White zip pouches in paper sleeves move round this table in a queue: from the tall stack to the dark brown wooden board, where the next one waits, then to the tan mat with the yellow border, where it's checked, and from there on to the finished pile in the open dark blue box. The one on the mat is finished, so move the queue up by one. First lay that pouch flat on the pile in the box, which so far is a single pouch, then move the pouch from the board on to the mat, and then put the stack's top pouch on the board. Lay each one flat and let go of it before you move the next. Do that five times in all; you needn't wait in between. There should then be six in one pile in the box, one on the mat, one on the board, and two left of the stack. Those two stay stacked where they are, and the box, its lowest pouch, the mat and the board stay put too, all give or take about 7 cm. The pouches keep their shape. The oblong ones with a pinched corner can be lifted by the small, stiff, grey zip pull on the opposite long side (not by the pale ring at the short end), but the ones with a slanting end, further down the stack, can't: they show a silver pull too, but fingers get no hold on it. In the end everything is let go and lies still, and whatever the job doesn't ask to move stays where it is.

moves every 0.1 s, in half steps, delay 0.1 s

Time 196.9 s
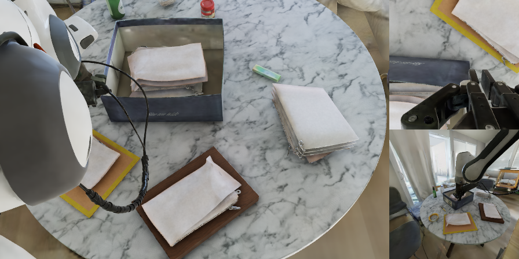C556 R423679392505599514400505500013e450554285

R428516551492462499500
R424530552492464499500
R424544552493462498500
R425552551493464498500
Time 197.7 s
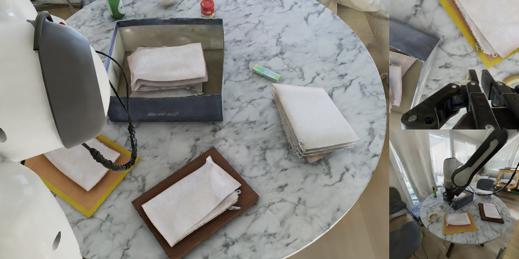C556 R407686402503599514405507470013e449562301

R481544521496490501500
R482538518498492501500
R483536517498492501500
R483534514498494501500
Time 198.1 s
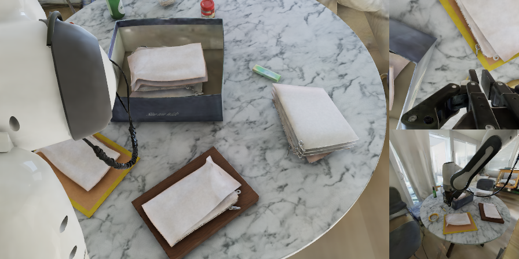C556 R406691403504599513406508467013e449565305

R483534514498494501500
R482534516
R485528516
R486522515
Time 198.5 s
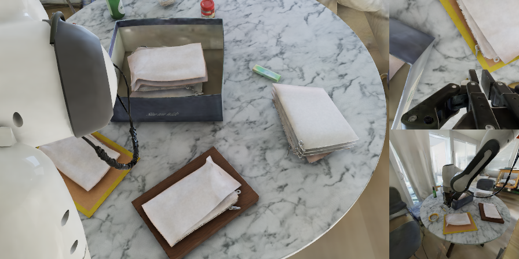C556 R405694403504599513406508466013e449566306

R488518513
R489516512
R488516510
R488516510
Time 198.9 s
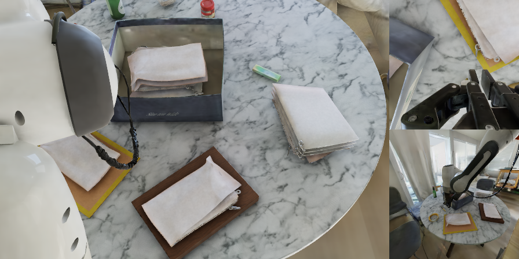C556 R405695404503599513407508465013e448567307

R489514509
R492510507
R497506505
hold
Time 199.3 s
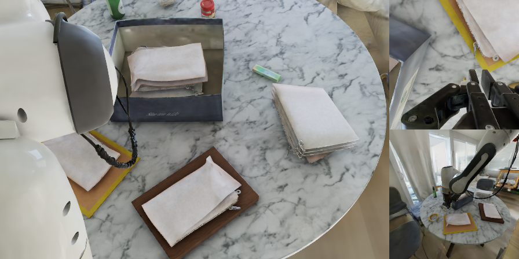C556 R403696405503599512407507465013e448568309

hold
hold
R500496497
R499498496
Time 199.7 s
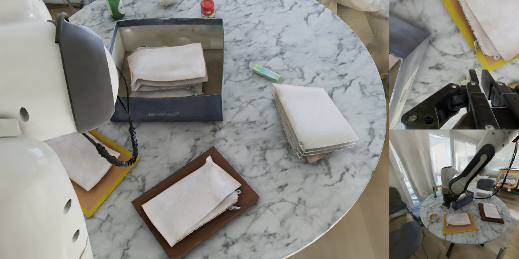C556 R403697406503599512407507464013e448569309

R499498496
R499498496
R502498496
R502498496
R502498496
R502498496
R502498496
R502498496
R502498496
R502498496
R502498496
R505508496
R505520496
R506542495
R504556499
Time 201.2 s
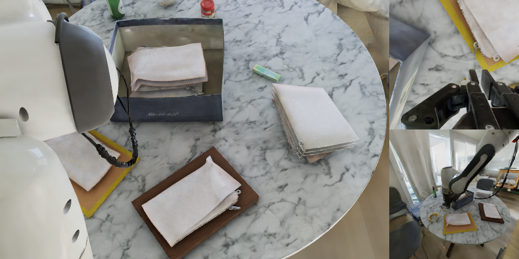C556 R404697405503599512407507465013e448569310

R500554503500498500500
R497556505
R497552508
R496546511
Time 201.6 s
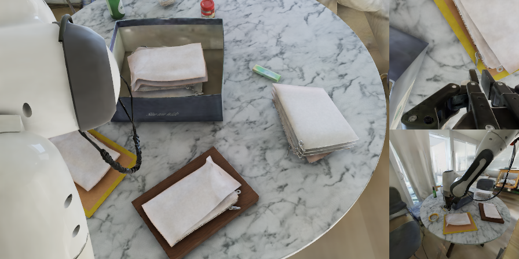C556 R405703403502599510407506465013e448571311

R495542512
R496538514
R495530515
R495528515
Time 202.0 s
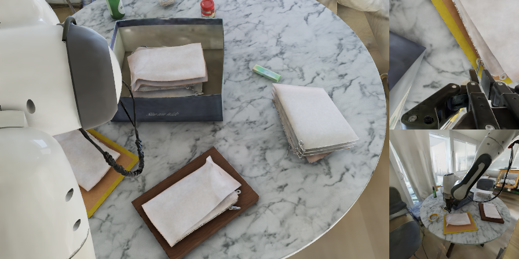C556 R405708403502599510407506463013e447573313

R493528517
R493528517
R493528517
R493530517
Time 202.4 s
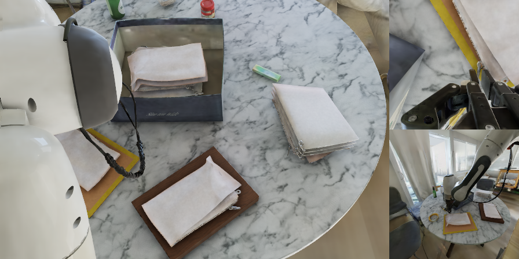C556 R405710403502599510407506463013e447573314

R493526517
R493522519
R493518517
R493518517
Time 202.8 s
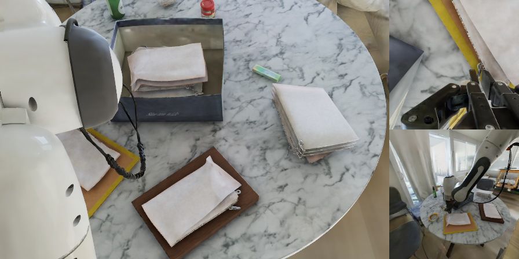C556 R405711403502599510407506463013e447574315

R493518517
R493518517
R493516514
R496512511
R498506507
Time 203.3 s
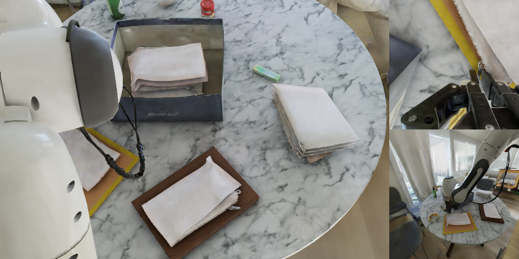C556 R404713404503599511407507464013e447576316

R498500504
hold
R499496498
R500496497
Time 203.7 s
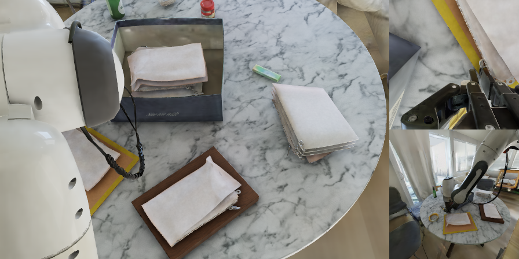C556 R404714405503599512407507464013e447577317

R503496497
R503496497
R503496497
R503496497
R503496497
R503496497
R503496497
R503496497
R503496497
R503498497
R502500496
R502500496
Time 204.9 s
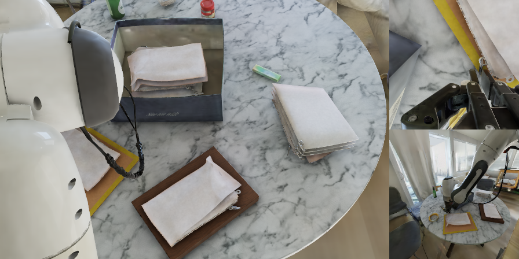C556 R404713406503599512407507464013e446577317

R502500496
R502500496500500500486
R502500496500500500486
R502500496500500500489
hold
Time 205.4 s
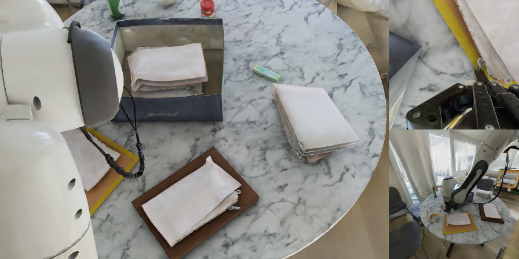C556 R404713405503599512407507464001e446576317

hold
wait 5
R498490501
R498478501
R498454501
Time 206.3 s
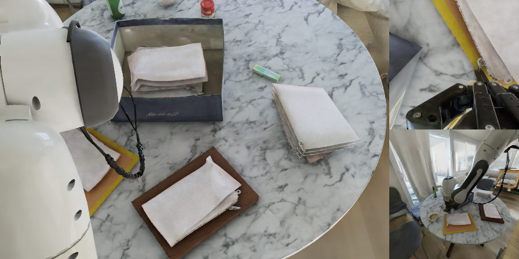C556 R404713405503599512407507464001e447576316

R499434498
R498416494
R501406489
R501430486494498500498
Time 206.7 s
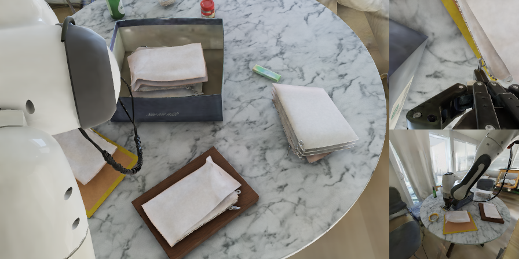C556 R404704407503599515407508465001e447572313

R500458484493496501499
R500484484493496501499
R498500486493498501499
R498502489493498501499
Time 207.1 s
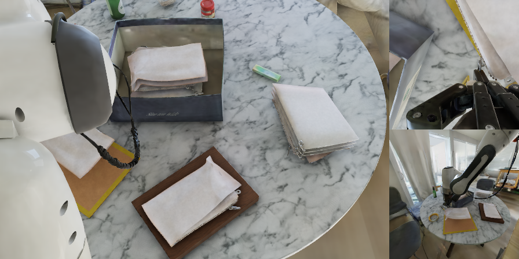C556 R404697406503599515407508465001e447568309

R495500491493498501499
R496498495
R497498500
R498498504
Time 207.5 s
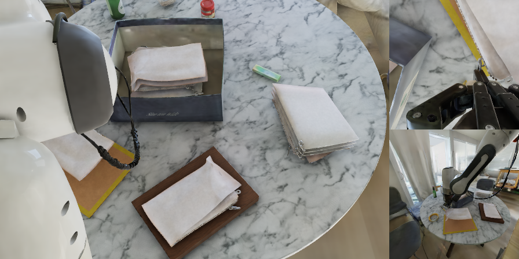C556 R404698404503599512407507464001e448568309

R498496507
R498498507
R497498505
R498502504
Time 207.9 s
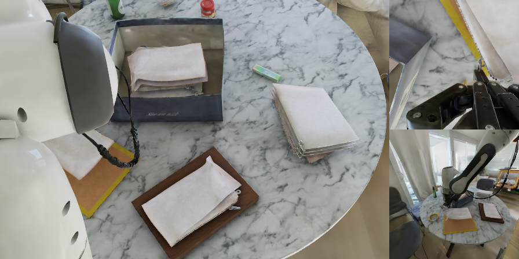C556 R404697405503599512407507464001e448568309

hold
R498504501
R498504501
R498504501
R498504501
R498504501
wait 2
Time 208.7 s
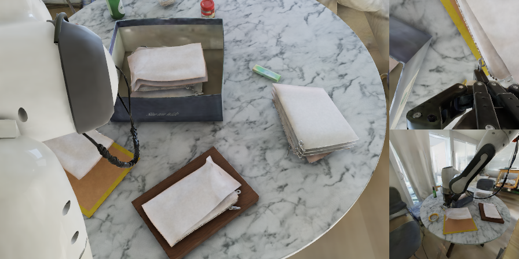C556 R404697405503599512407507464001e448568309

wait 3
R500484500
R500468500500498500499
R500438500500494500499
R504410499500492500499
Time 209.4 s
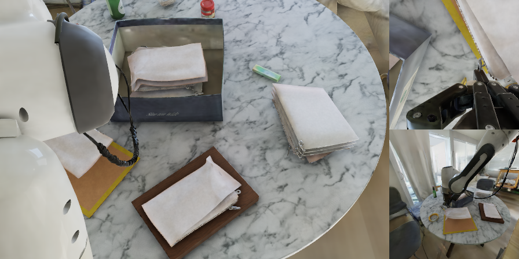C556 R403696406502599512407506463001e448568309

R527384516502482499499
R547368533500474497499
R564394550500470497499
R569424559500470497499
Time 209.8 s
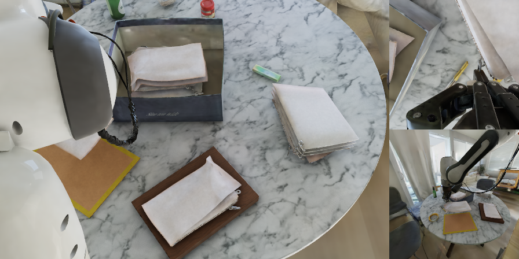C556 R406681410501599512411506455001e449565305

R568456563500470500499
R546480547498476501499
R543494553498476501499
R544500560498474501499
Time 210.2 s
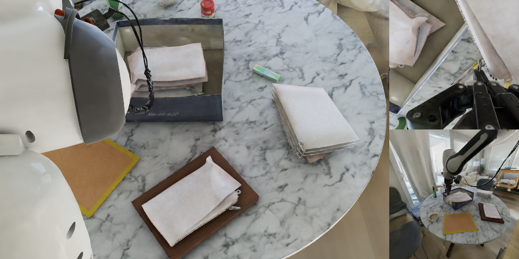C556 R416672418500599513418508443001e453565305

R550500570498472501499
R542502561498478501499
R546504566498478501499
R549506569498476501499
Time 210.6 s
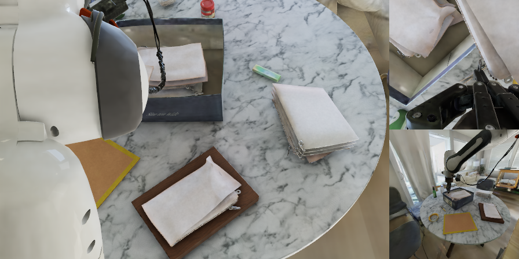C556 R423672427499599512426507433001e456569310

R555506576498472501499
R546506566500478500499
R549512569500478500499
R551518572500476500499
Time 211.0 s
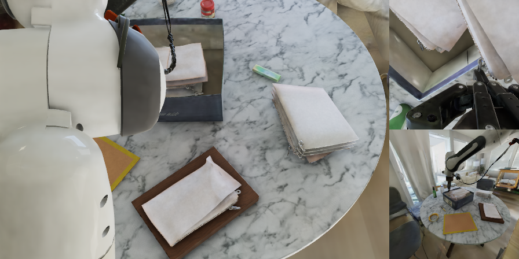C556 R430673435497599511435507424001e459575315

R558522579500472500499
R550520568502478499498
R552536566502480499498
R548546562500480497498
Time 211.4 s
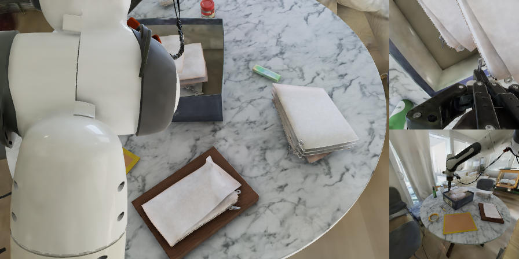C556 R436675444494599511444505417001e461583322

R544546557502482496498
R537550550502486496498
R530548541502490496498
R523544533502494496498
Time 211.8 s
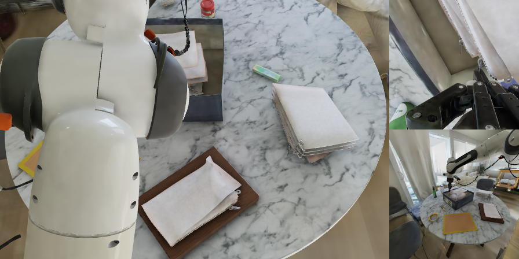C556 R442682450492599510452505413001e463591327

R517534525502496496498
R514528519502496493498
R513522515502498493498
R513522512502498493498
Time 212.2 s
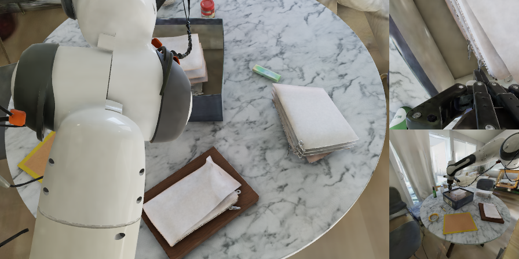C556 R443687453491599509454504412001e463597329

R512516511502498493498
R513518510502498493498
R513518510503500492498
R513518510503500492498
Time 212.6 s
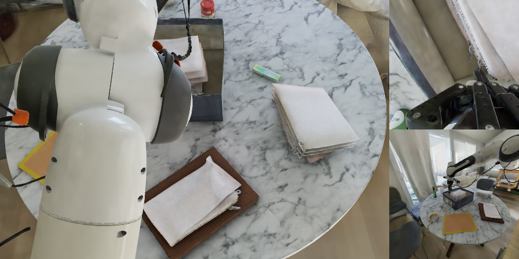C556 R443689453491599509454504411001e463598330

R512518511503500492498
R513514512505500493498
R513510512505500493498
R515506514505500493498
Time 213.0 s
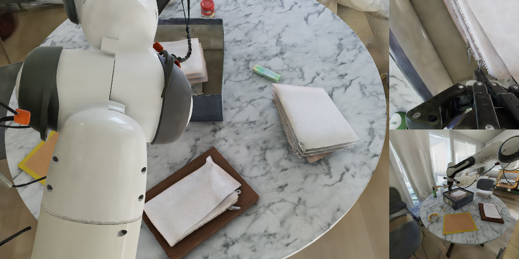C556 R443691452491599508454503411001e463599330

R515504514505500493498
R515504514505500493498
R513506512505500493498
R510506512505500493498
R505504509
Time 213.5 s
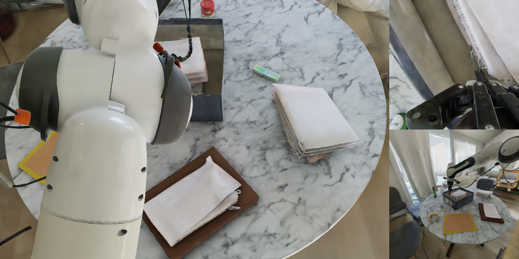C556 R444691453493599509455505411001e463599330

R502502506
hold
hold
hold
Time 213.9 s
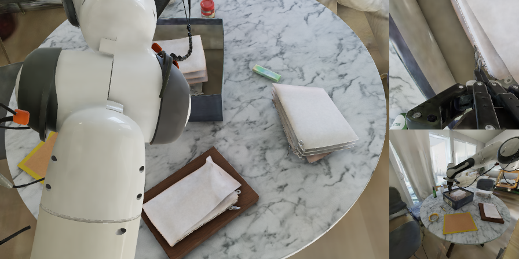C556 R444692454495599510455507411001e463600331

hold
hold
hold
R499500498500502500514
R499500498500500500513
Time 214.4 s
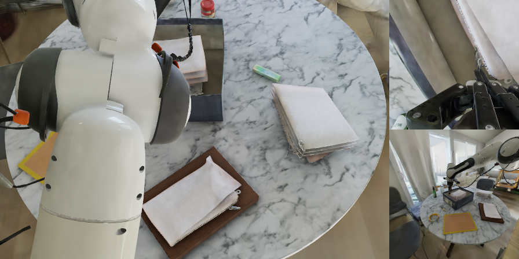C556 R444692454495599510455507411001e463600331

R499500498500500500513
R499500498500500500507
hold
hold
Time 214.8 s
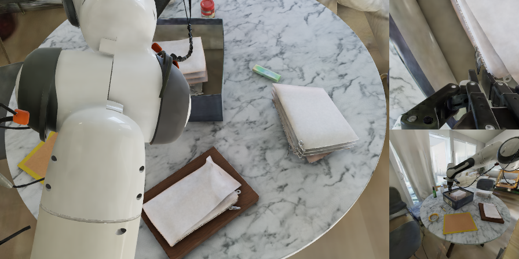C556 R444692454495599511454507411014e463600331

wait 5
R499492498
R497484500
R497466500
R496446501
R507426478498498501500
R519414452496494501500
R533428422493492501500
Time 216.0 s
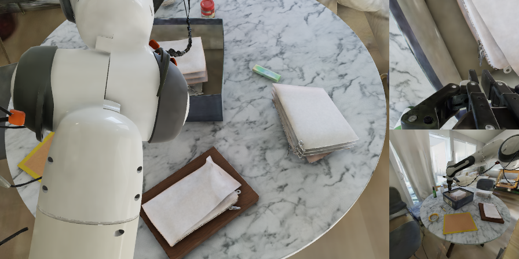C556 R444686456495599513454510412014e463597329

R540448397492488499500
R544466380490486501500
R530480397491488502500
R529490399494488502500
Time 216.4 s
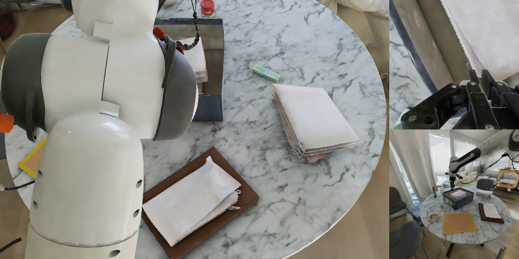C556 R451678447497599511457509410014e466586323

R528494397495486504500
R532496390497484503500
R525492407497486503500
R527490406497488503500
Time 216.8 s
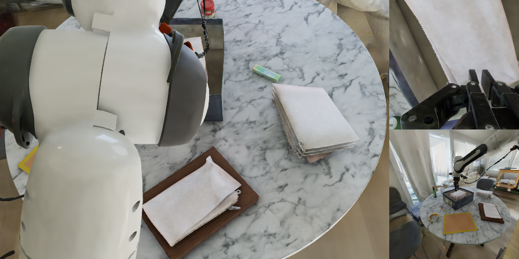C556 R457678436497600509461507408014e470578316

R526490401497486503500
R529492396497486503500
R522490412500488503500
R524490411500488503500
